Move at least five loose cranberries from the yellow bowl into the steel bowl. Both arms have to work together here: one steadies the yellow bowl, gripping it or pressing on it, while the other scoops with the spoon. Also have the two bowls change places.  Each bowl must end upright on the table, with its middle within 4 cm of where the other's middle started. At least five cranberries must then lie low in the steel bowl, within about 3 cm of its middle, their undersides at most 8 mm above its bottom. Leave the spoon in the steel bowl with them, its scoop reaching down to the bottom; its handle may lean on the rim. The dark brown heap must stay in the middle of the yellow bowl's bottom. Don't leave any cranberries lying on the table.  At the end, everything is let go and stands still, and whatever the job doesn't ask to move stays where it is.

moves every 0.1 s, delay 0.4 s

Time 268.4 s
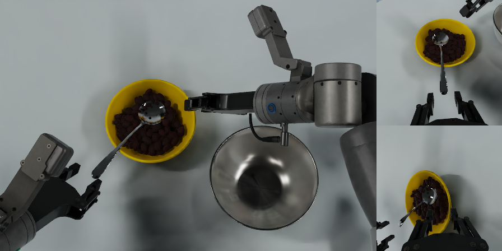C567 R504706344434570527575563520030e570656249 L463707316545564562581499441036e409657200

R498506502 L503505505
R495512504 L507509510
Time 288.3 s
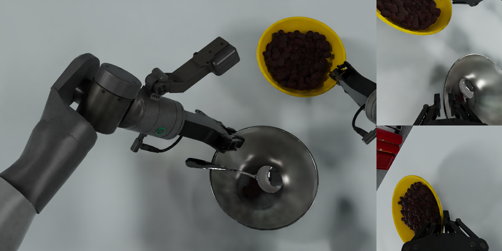C567 R562709360475570567565564458004e608631246 L522712333570571507551457426010e430651265

L501500500500500500495
L501501500500500500495
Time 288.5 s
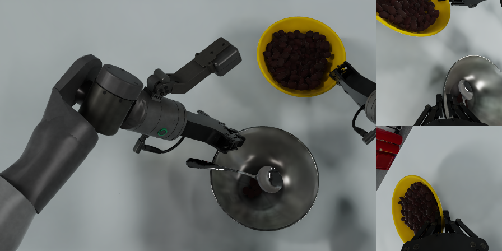C567 R562709360475570567565564458004e608631246 L522712332570571507551457425006e430650266

L500500500
L499499500
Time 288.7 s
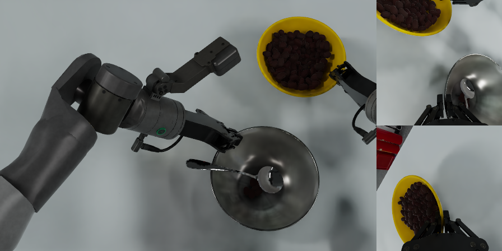C567 R562709360475570567565564458004e608631246 L522712333570571508551458425005e430650266

L499493500
L500487500
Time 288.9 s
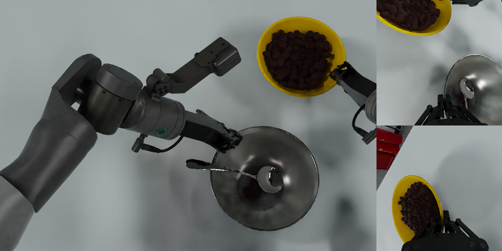C567 R562709360475570567565564458004e608631246 L522712333570571507551458425003e430650266

L502484501
L502485501
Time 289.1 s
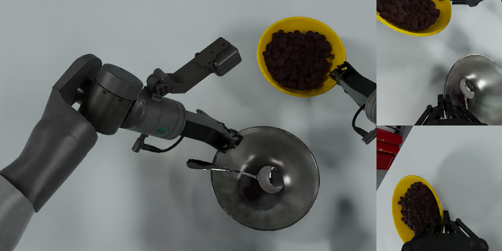C567 R562709360475570567565564458004e608631246 L522712332570571507551458425003e429650266

L501491501
L502495501e497496504
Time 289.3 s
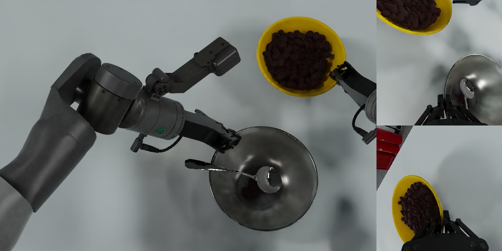C567 R562709360475570567565564458004e608631246 L522710332569572507551458425003e429650266

L502497500e497496504
hold
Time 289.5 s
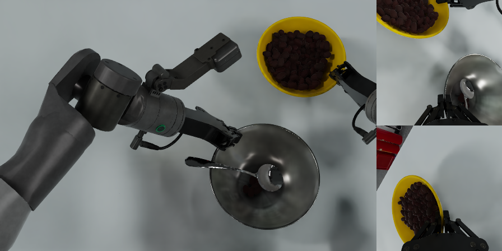C567 R562709360475570567565564458004e608631246 L522708332569572507551458425003e428649266

L501498500
L502497500
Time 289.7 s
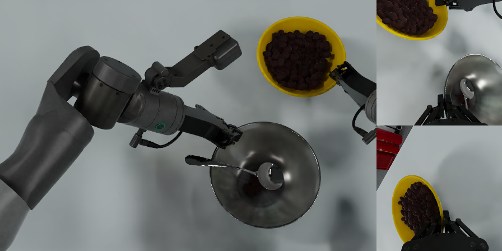C567 R562709360475570567565564458004e608631246 L522707332570571507551457425003e428649266

L501498501
hold
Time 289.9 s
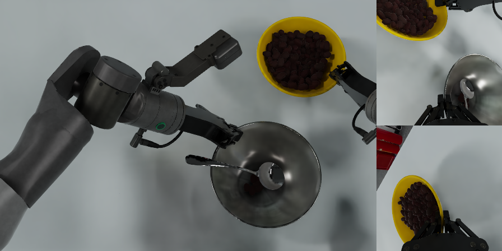C567 R562709360475570567565564458004e608631246 L522707332569572508552458425003e427649267

hold
hold
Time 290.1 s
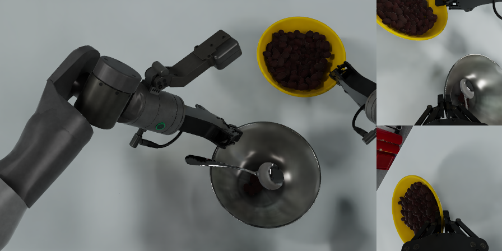C567 R562709360475570567565564458004e608631246 L522707332569572508551458425003e427648267

hold
hold
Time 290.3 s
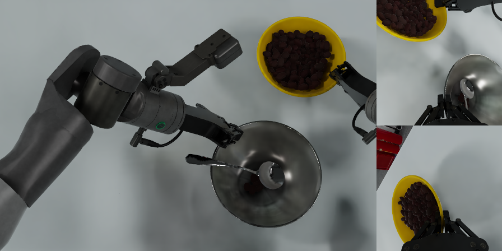C567 R562709360475570567565564458004e608631246 L522706333570571508551458425003e427648267

L493500502500497500497
L485500504500494500497
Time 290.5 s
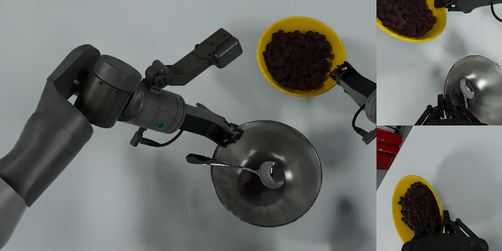C567 R562709360475570567565564458004e608631246 L522707333570571507551458425003e427648267

L474501505499488500497
L468501506499485500497
R500500499 L464501505500484500497
R500500498 L463500505500483499497
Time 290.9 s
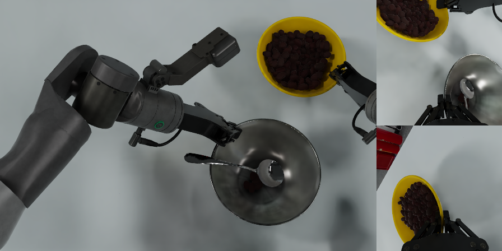C567 R562709360475570567565564458004e608631246 L519706334569571511554458427003e426650265

L475500502499488499497
R497500491 L475501503499488500497e489505483
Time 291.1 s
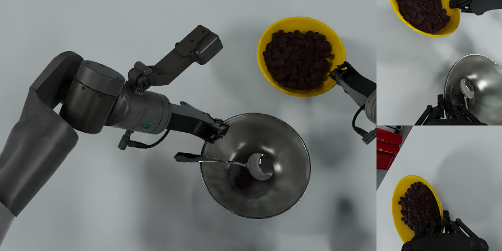C567 R562709359475570567565564458004e608631246 L511706336567572520564458435003e422653259

R494500484 L469500506500485500497e488505480
R494502485 L472501505501488501497
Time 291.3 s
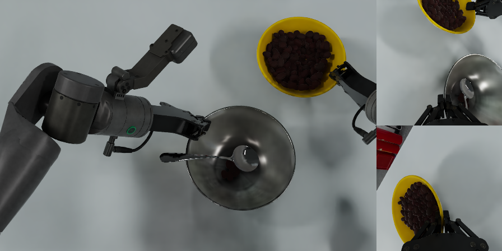C567 R562709359475570567565564458004e608631246 L504706338565571527570458443003e421656254

R493502479 L475501503500488499497
R490502469 L471499504500486499497
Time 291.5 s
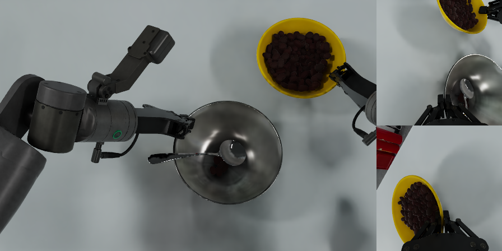C567 R562709358475569568565564458004e609631245 L502706338563571530573457448003e419657251

R490504470 L474501504500488500497
R489505470 L476500504500488499497e495502487
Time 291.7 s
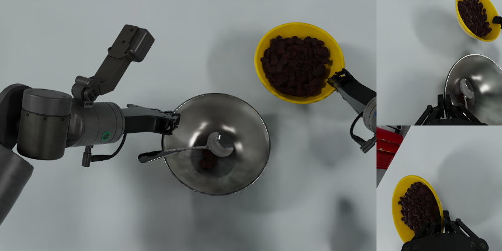C567 R561709355475569568565564459004e610631243 L495707340559572537579459455003e417658248

R490503468 L473499505500486499497e494502486
R489503467e505500483 L471501504500488501497
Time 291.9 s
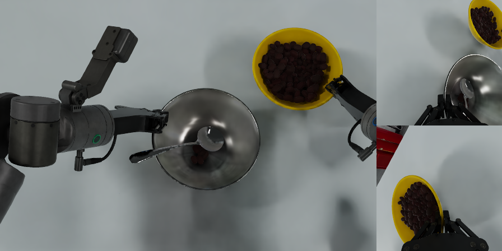C567 R559709350475569568564564458004e611630241 L489707342555572543583458463003e417659244

R489504467e505501482 L477502503500489500497
R489502466 L477504504500489500497
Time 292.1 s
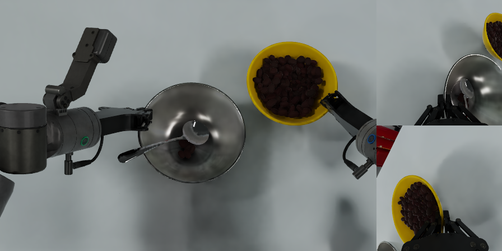C567 R556709343475569568565564458004e613629237 L483706343551571549586457472003e416660240

R489503468 L481504502500490499497
R489503468 L486506501500493499497
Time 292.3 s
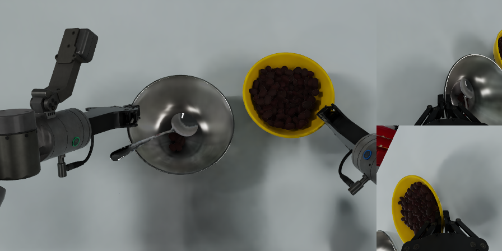C567 R554710337475569568565564459004e614629234 L477707344546571553588458479003e416660238

R488503465 L490509501500494500497
R489504467 L491510501500495500497
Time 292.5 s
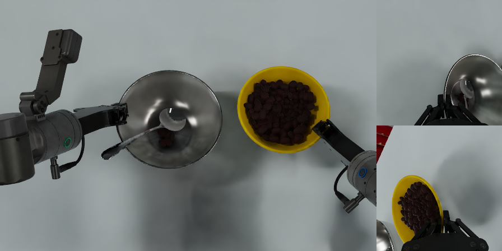C567 R552710331475569568565564459004e615628231 L473708346542571556590458486003e416661235

R489507467 L495508500e498499498
R489508465 L497507499
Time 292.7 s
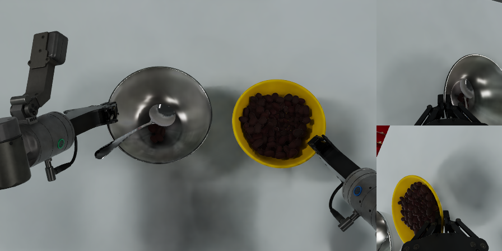C567 R550710327475569568565564459004e616628229 L471708346540571558590457490003e416662234

R491507475 L498504499
R494509483 L499503500500499501508
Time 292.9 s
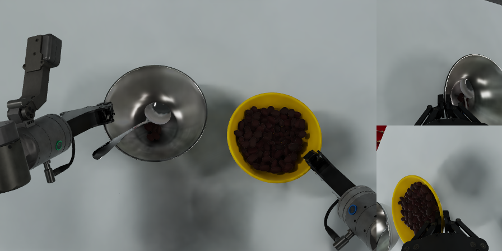C567 R548710321475569568565564459004e617627227 L469710346538571559590458493003e417662233

R496511488 L499503500
R495513488 L500503499499500500514
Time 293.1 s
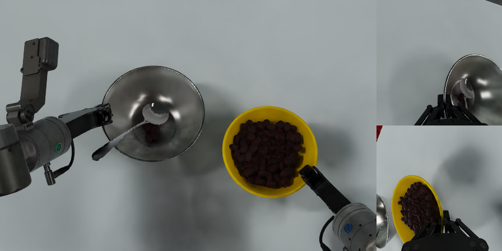C567 R546711315476569568565564459004e617627225 L468711346538571560590457494003e416662233

R497510493 L500503498
R499506498500501500507 L500501499500500500506
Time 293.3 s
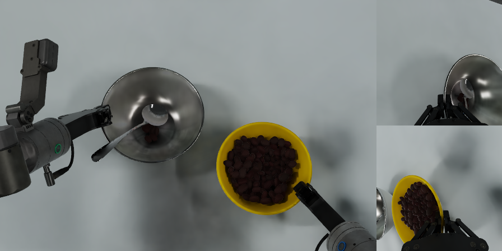C567 R545713312475569568565564459004e617627224 L468712346537571560590457494003e416662233

R500505498e498505495
R499503498500500500514 L498497496500500501510
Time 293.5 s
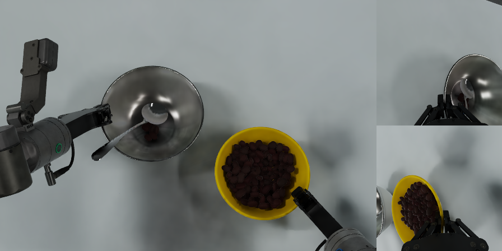C567 R543715309475569567565564458004e616628224 L468712346537571560590457494007e416662233

L496493492500500501511
R501501499500500500505 L491484485500500500514
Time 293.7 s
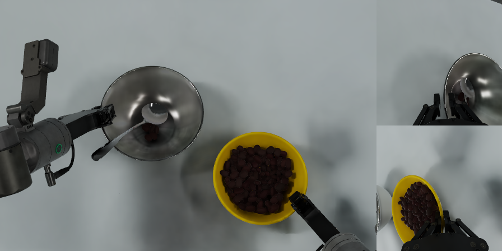C567 R543716309475569568565564458004e616629224 L468712346538571560590457494016e416662233

L487478479500500500508
L489483485500500500505
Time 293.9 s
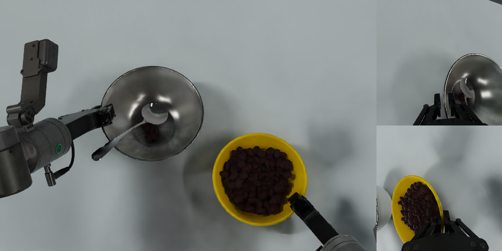C567 R543717309475569568565564458008e615630223 L468712346537571560590458494017e416662233

R502497496499500500511 L493488489
R503493493499500500511 L493488489
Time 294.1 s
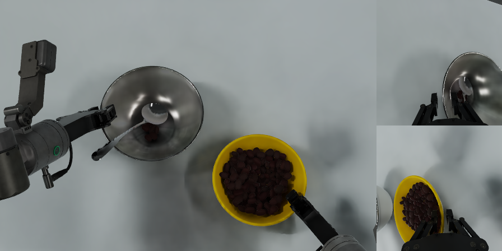C567 R543717309475569568564564458015e615630223 L466707342537571560590457494028e414662229

R505488488500500500514 L495492492
R506486486500500500508 L497498497e490495499
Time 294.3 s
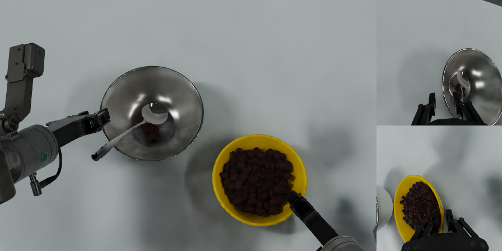C567 R543717309475569568564564458014e615629223 L465704340538571560590457494031e413662227

R505488486500500500505 L499501499e489495502
R503489489
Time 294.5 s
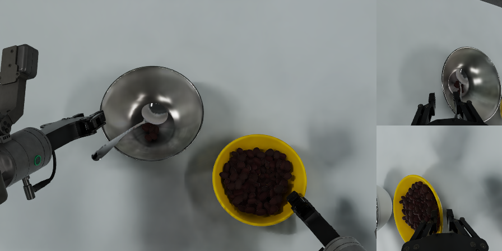C567 R544715307475569568565564458025e617627222 L463702338538571560590457494031e412661225

R502492490
R501495494
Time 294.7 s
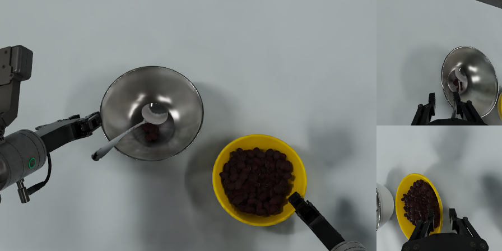C567 R545713305475570568565564458030e618625221 L463701337538571560590457495031e411661225

R501496495
R501495495
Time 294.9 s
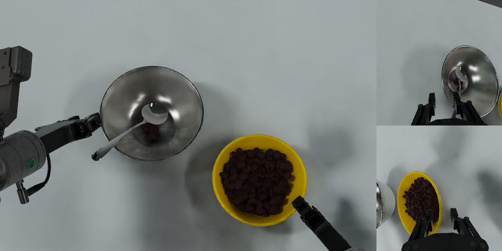C567 R546711302476569568565564458031e619622220 L463701337538571559590457494031e410660225

R502495494 Le493497502
R502495494 Le493496502
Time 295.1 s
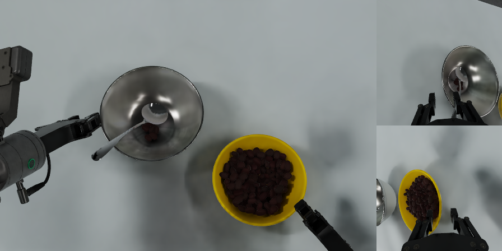C567 R546709301476569568565564458031e620621220 L463701337537571560590457494031e410660225

R502495494
R500496496
